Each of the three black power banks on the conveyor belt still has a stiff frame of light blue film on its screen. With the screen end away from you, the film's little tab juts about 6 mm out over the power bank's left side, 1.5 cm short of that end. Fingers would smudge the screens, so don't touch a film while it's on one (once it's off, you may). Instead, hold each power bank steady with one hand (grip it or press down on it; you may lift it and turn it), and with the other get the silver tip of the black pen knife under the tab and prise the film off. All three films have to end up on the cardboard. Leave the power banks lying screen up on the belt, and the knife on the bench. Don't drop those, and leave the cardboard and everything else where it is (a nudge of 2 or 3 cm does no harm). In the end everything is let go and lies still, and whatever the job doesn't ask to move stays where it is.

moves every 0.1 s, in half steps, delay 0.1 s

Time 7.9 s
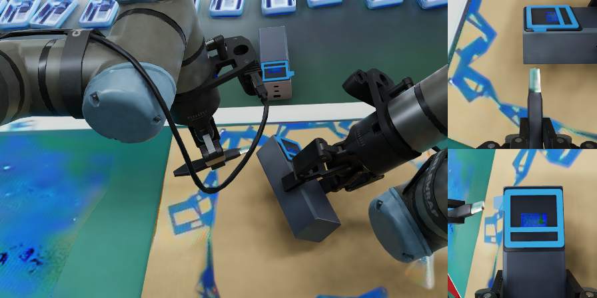C550 R505653355426568503567572520056 L479644366509600503529500404017

L513502504
L500500502
hold
L508502501
L518506502
L523504503
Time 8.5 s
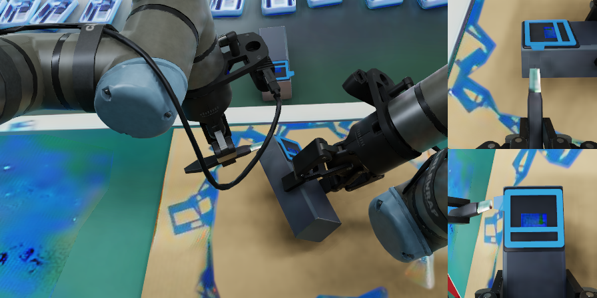C550 R505653355426568503567572520056 L482644366509600503529500404017

L519500506
L513494504
L513492504
L542474513
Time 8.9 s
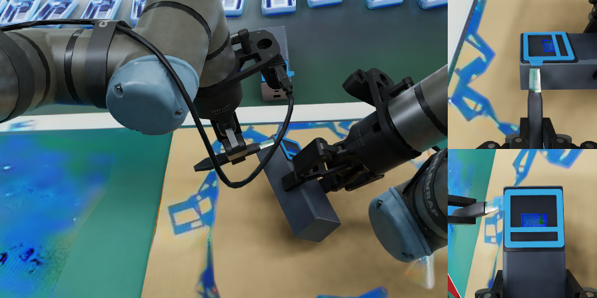C550 R505653355426568503567572520056 L485644367509600503529500404017

L572456525
L561464520
L525486509
hold
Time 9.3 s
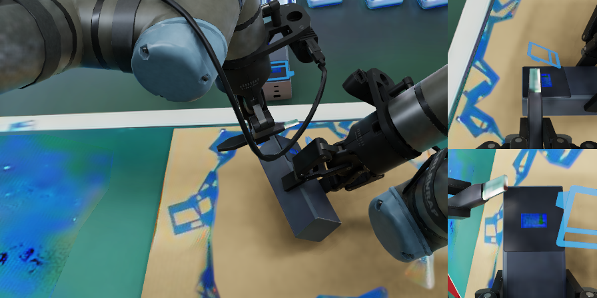C550 R505653355426568503567572520056 L494638370509600503529500404017

hold
hold
hold
hold
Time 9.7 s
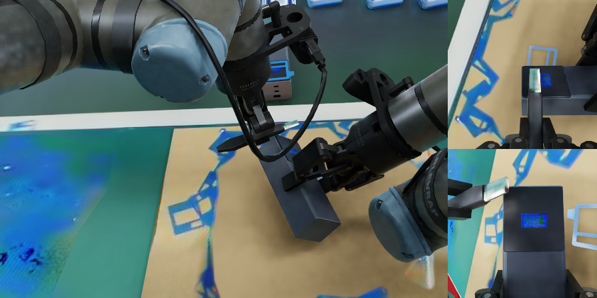C550 R505653355426568503567572520056 L494638370509600503529500404017

L483500494
L466500488
L431498479
L412498473
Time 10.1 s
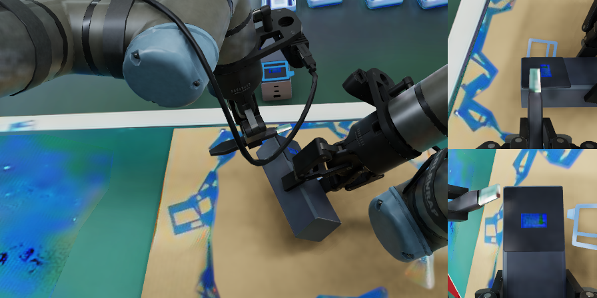C550 R505653355426568503567572520056 L488639368509600503529500404017

R500476500 L389498466
R500452500 L382498465
R515442536503510492490 L376496464
R529454569504518481490 L376496464
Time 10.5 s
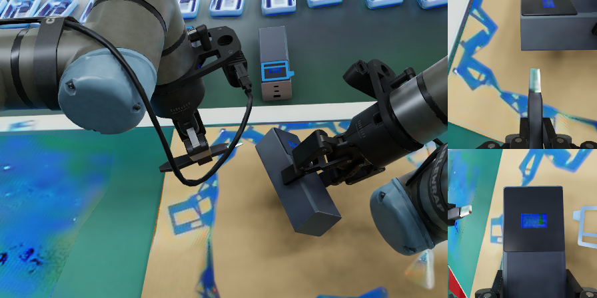C550 R505646356427568503567571520056 L467639362509600503529500404017

R549480611506528471490 L389498466
R555496624506530465490 L401498469
R560510635505532463490 L430498477
R560512633503532461490 L452498484
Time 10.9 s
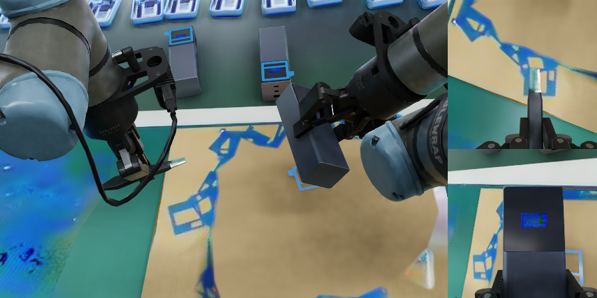C550 R515643378444581519583555509056 L449638357509600503529500404017

R562514631499532464490 L479500493
R562512631499532462490 L492500497
R562512633495532464490
R562512633495532462490
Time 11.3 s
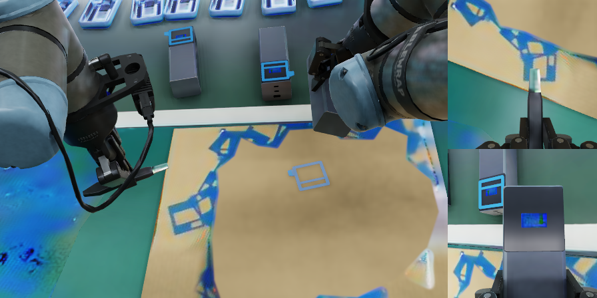C550 R525645402469591527593535491056 L446638356509600503529500404017

R560514631493532465490
R561512629493532463490
R559522625489532465490
R558530621487530465490
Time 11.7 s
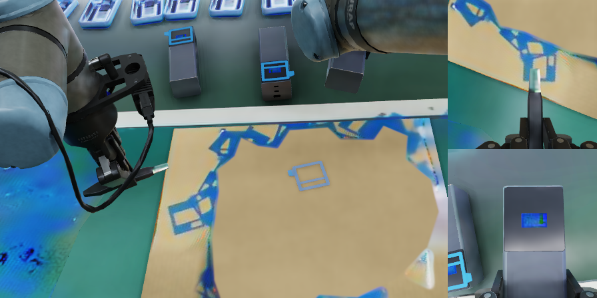C550 R536646426495596527595513471056 L446638356509600503529500404017

R541560585491522477490
R527580555494514485490
R512580517497506494490
R507560509
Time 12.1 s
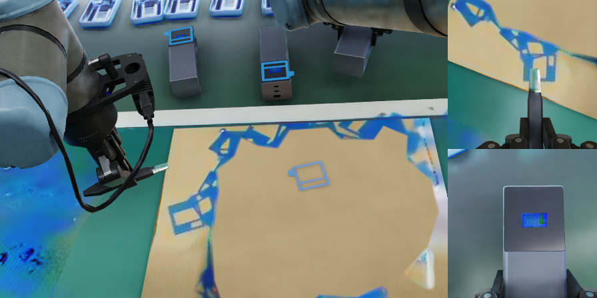C550 R542658438509597522592500461056 L446638356509600503529500404017

R504538499
R504534497
R502520498
R502512498
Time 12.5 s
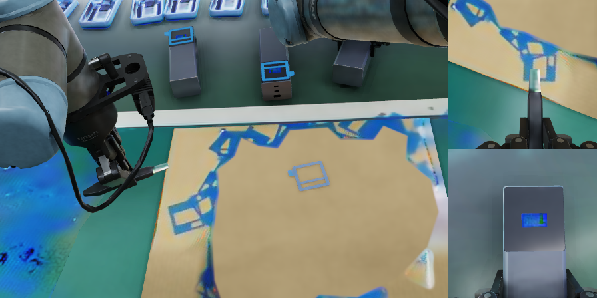C550 R542663438509597523592501461056 L446638356509600503529500404017

R502506500
R502506500
R502506498
R502504498
hold
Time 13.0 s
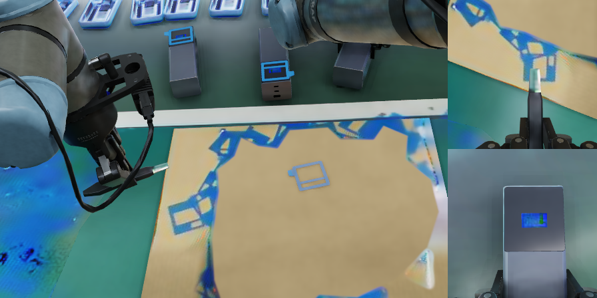C550 R542663438509597522592500461056 L446638356509600503529500404017

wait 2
R500502500500500500524
R500500500500500500524
R500500500500500500524
R500500500500500500519
